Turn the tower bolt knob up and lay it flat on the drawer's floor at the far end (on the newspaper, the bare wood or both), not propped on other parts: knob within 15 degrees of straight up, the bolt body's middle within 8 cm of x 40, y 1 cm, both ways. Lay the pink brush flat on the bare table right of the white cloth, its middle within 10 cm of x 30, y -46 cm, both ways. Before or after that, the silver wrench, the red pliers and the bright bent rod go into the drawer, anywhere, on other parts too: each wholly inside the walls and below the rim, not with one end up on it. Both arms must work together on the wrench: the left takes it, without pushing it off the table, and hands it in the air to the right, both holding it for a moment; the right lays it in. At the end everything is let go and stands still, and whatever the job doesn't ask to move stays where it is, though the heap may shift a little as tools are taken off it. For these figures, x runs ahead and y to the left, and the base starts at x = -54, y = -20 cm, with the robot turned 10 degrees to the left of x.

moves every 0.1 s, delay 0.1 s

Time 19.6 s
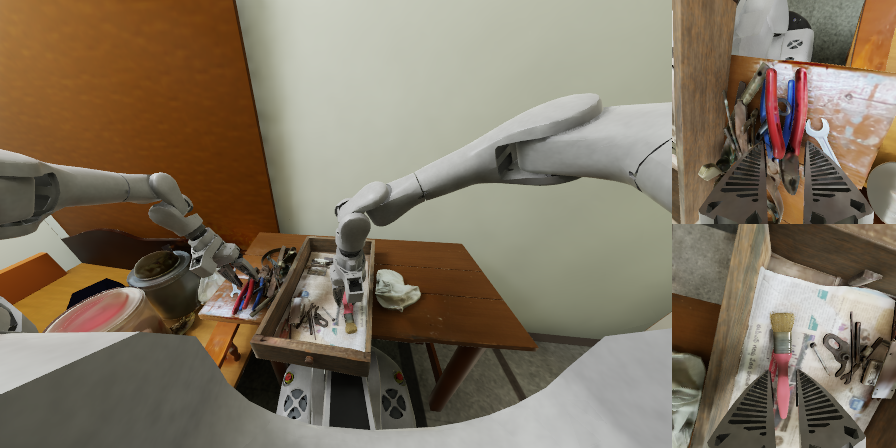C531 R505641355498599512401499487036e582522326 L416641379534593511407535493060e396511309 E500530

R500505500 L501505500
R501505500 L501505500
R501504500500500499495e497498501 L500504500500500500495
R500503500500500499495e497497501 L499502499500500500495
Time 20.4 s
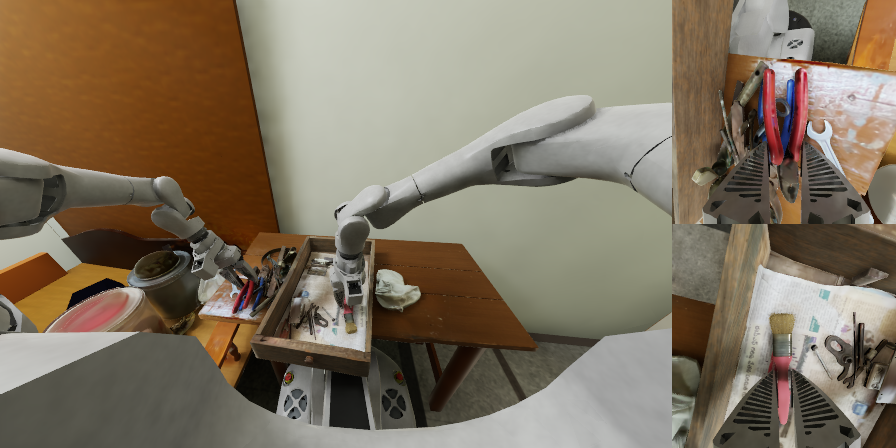C531 R504643355498599512401500487018e581523326 L417642380535593511407536494049e397512310 E500530

R500500501500500500491 L499502498500500500495
R501500501500500500492 L500500500500500500495
R501500500500500500495 L501499502500500500495
R500500500500500500495 L500499501500500500505
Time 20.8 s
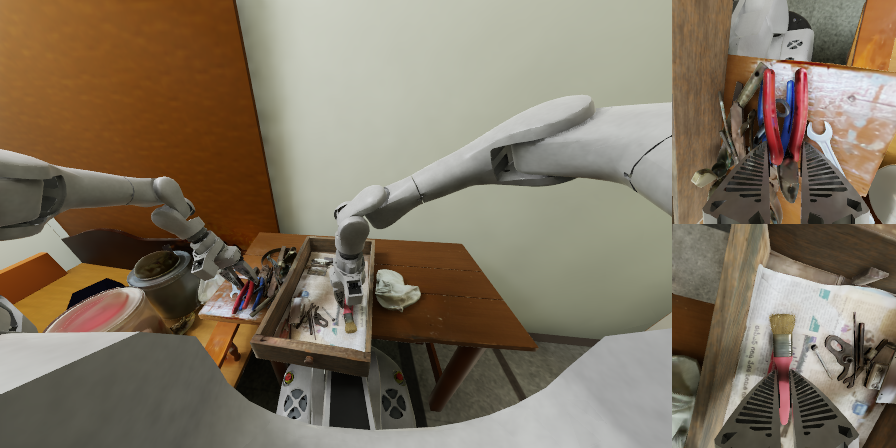C531 R505643355498599512401500487016e581523326 L416643379534593511407535493049e397512310 E500530

R500500500500500500505
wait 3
R500497499 L499496500
R500494499 L498493499
R500485499 L496484499
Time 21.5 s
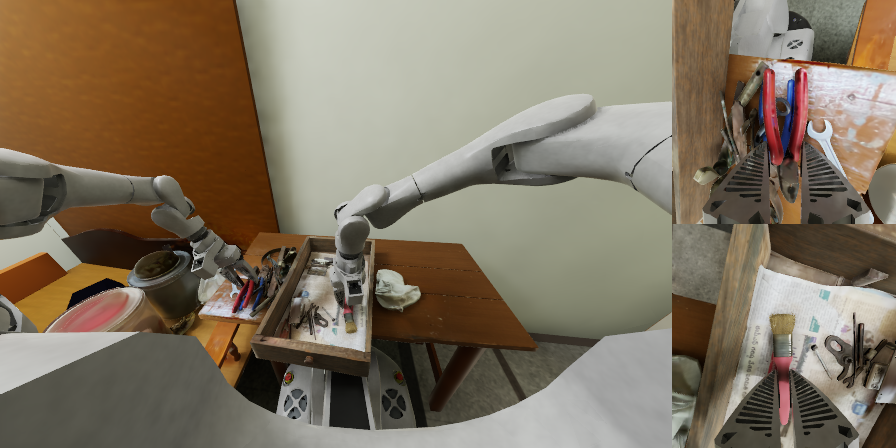C531 R505642355498599512401500487016e582521326 L416641379535593511407536493049e396510309 E500530

R500477499 L495477498
R499470500 L499473498
R500466500 L505471498500501501500
R504466501 L516473497501502502500
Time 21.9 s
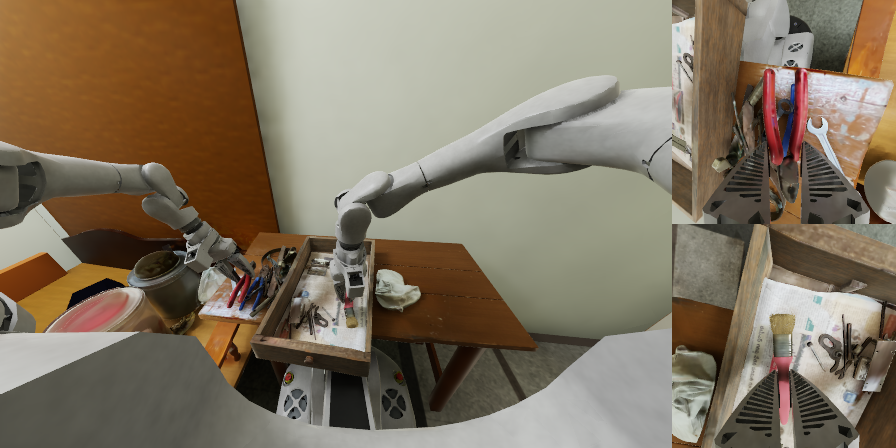C531 R505632354498599512401500487016e584516325 L416631378534593510407535493049e394506306 E500530

R508468502501501500500 L523477496501502503500
R516474503500504500500e513475492 L528480494501503504500e498481492
R522478503500505500500e516475490 L529482495501503504500e501481494
R527484505501505500500 L532478499502504504500
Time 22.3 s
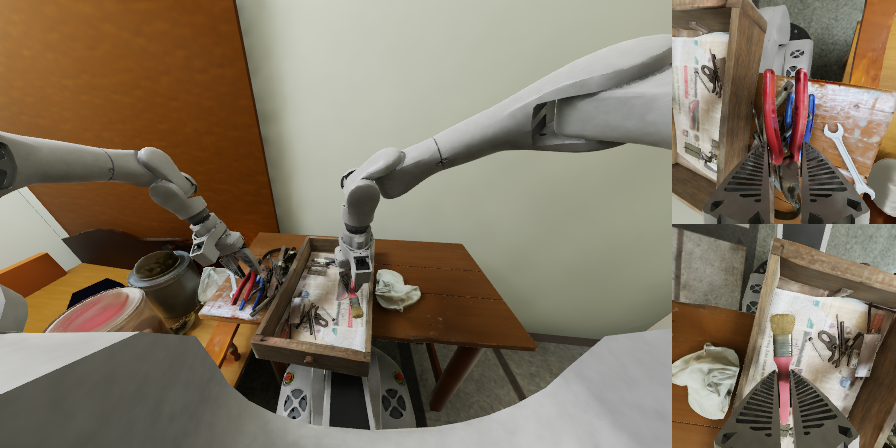C531 R510622355499599512400500491016e588509323 L425625374531595509405531496049e393500302 E500530

R529491504501506501500 L531481497502503504500
R532497504500506501500 L531486495501503504500
R532499506500506501500 L532488495501503504500
R533500506501506500500e521494485 L533492493501504505500
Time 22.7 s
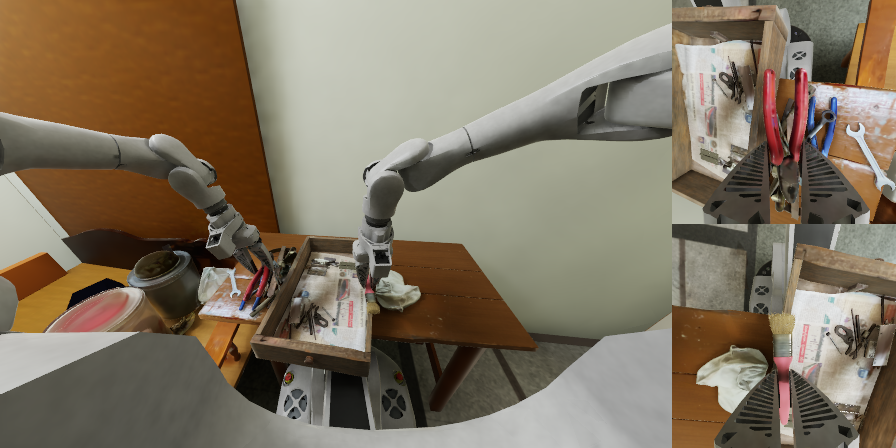C531 R525620356500599511400500501016e598505317 L440618371525596509403526500049e394494301 E500530

R533501506501506500500e520494485 L534496492501504505500
R532498509501506500500 L534498491501503504500
R532499508501506501500 L534499491501503504500
R533500506501506501500 L534500491501503505500
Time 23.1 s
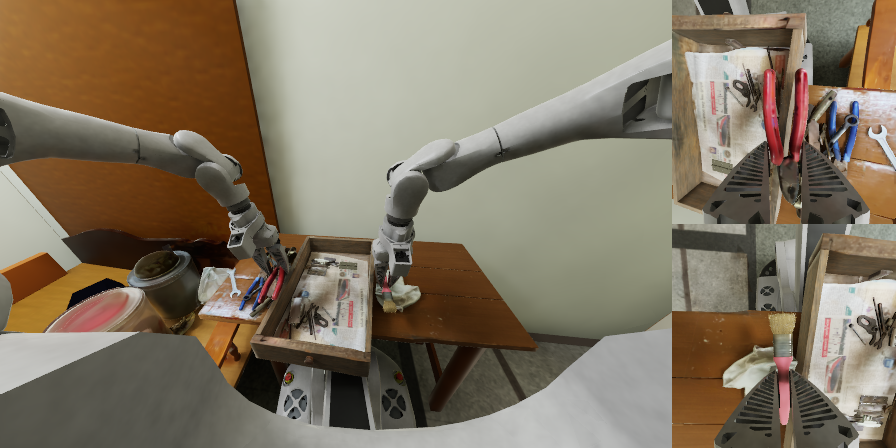C531 R537621357501599511400500509016e606504311 L452617368521597508402521504049e398491303 E500530

R533501505501506500500 L534500490501504505500
R533501506501505500500 L534501490500504504500e515498513
R534500505500505500500 L534501491500503504500e517499514
R534501506500506500500 L533508488500503505500
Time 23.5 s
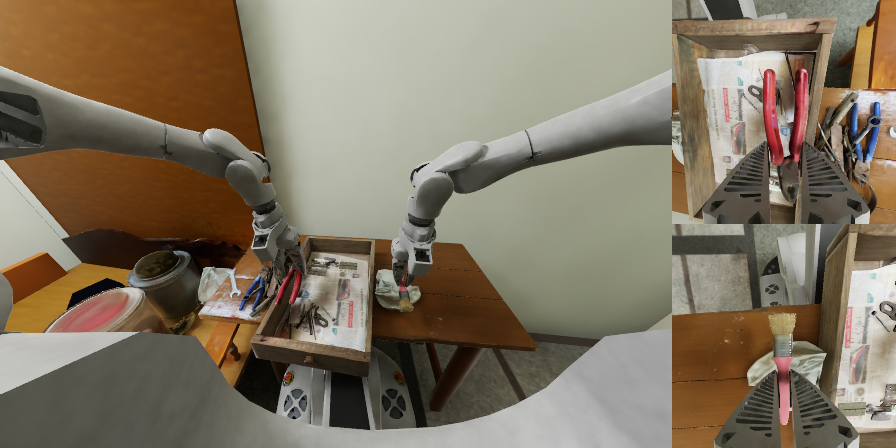C531 R550621358502599512401500517016e613506304 L466616364516598508401515508049e404488308 E500530

R534502507501506500500 L534509488500504505500
R534504505501506500500 L534510488500504504500
R534506504501506500500 L533512488500503504500
R533510503500506500500 L533512487500503505500
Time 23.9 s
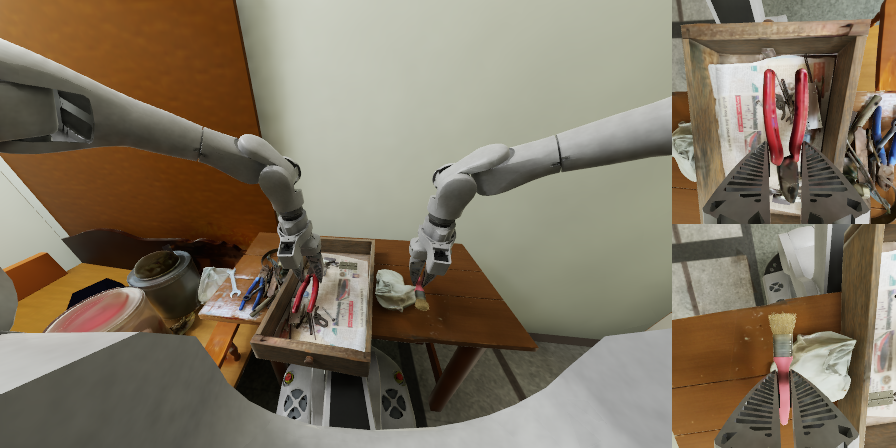C531 R564623360503599511403500525016e619509297 L480619360511599508401509512049e414487314 E500530

R531512502500506500500 L533512487500504505500
R531513501501506500500 L533513488500504504500e530509516
R531514500501506500500 L533513488500503504500e531511515
R531514501500506500500 L530517489500502504500
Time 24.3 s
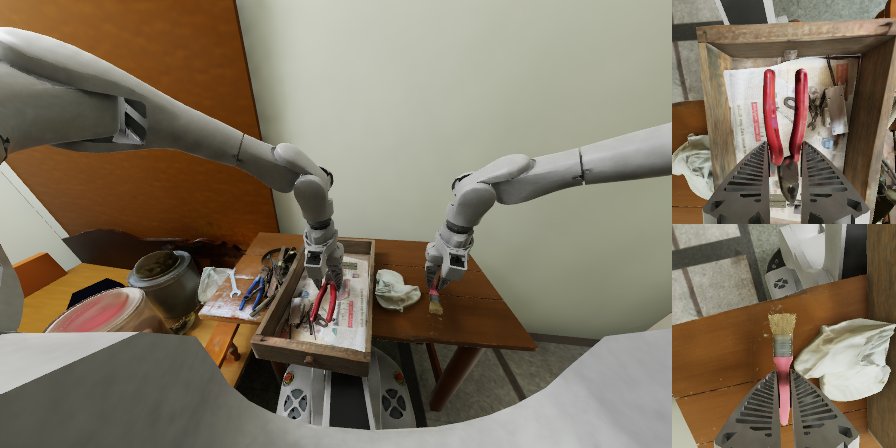C531 R579629360504599511406500535016e624513290 L495624355505600508402503517049e427489321 E500530

R531515501500506500500 L529519490500502503500
R519510500500503500500 L517512494
R513512498500502500500 L512514495
R513516499 L511518498
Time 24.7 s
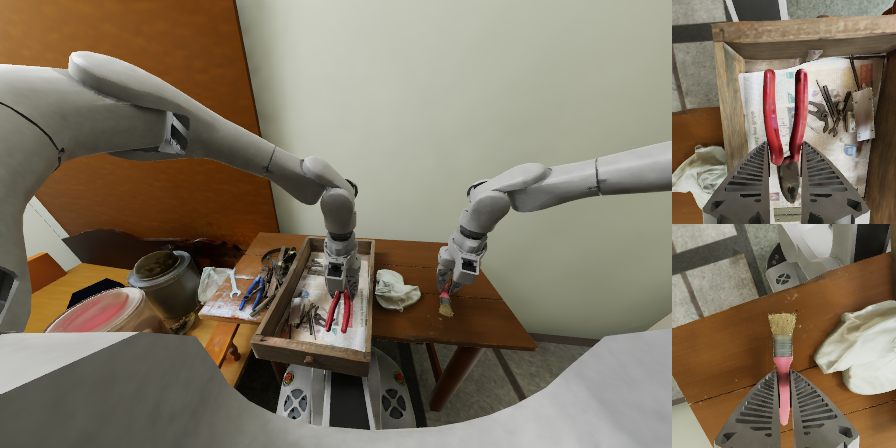C531 R587633360505599512408500540016e626516286 L503629352502600508402501518049e436493325 E500530

R514517499500502500500 L512519497
R508511499 L508511499
R505511498e499498504 L504510500
R505512499e498498505 L502511501
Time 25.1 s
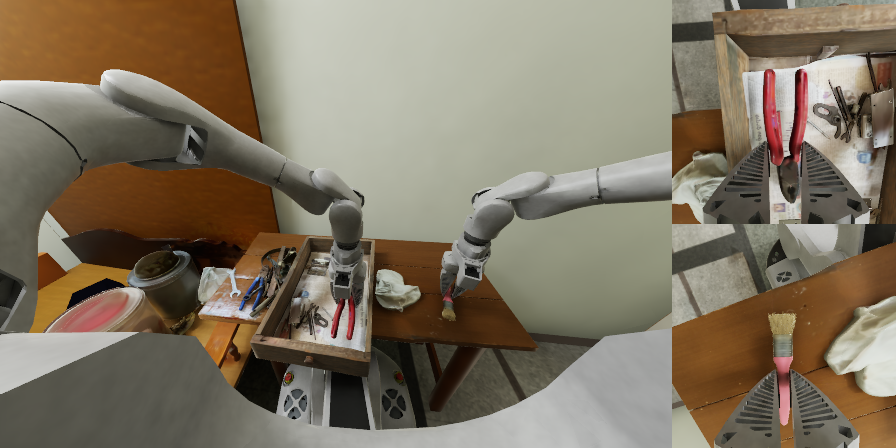C531 R590639359504599511409499542016e626517286 L506635351502600508402501519049e440497326 E500530

R505507505 L502512500
R504507504 L502510500
R504509500 L501509500
R504509500 L501508501
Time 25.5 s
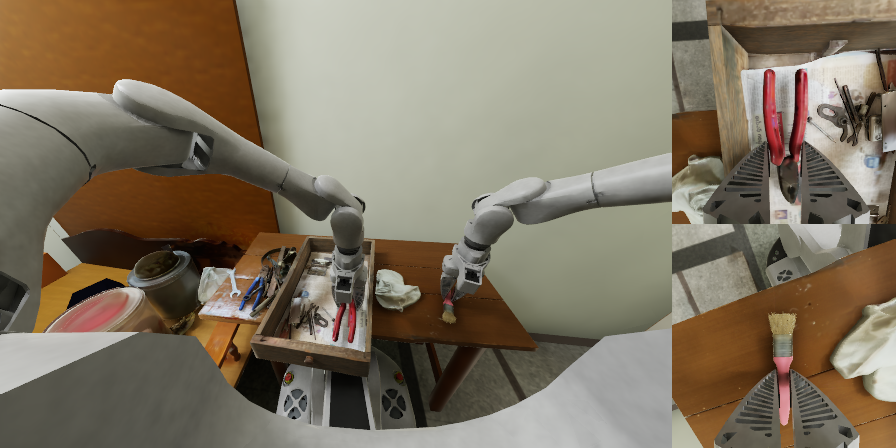C531 R591641360504599512409499542016e626517287 L507638350502600508402501519049e441499327 E500530

R504508500 L501508501
R504508500 L501508501
R503507500 L501506501
R502504500 L501504501
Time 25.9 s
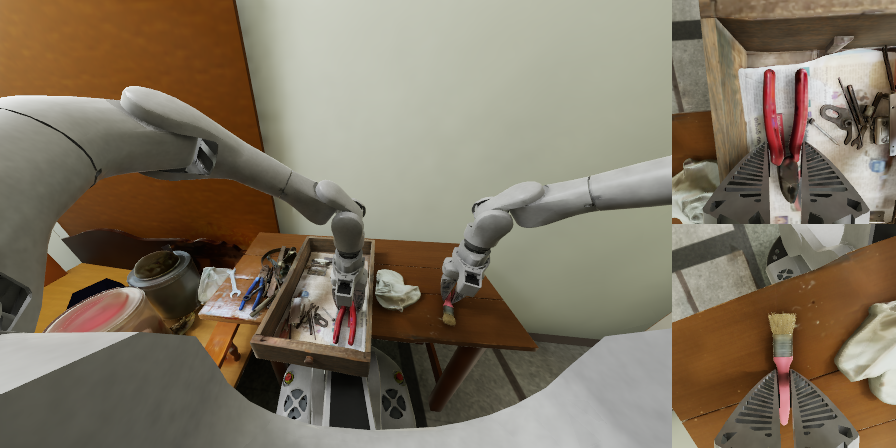C531 R592643360504599512409499542016e626518287 L507641350502600508402501519049e442500327 E500530

R502502500 L500502501
R502502500
R502502500
R502502500
hold
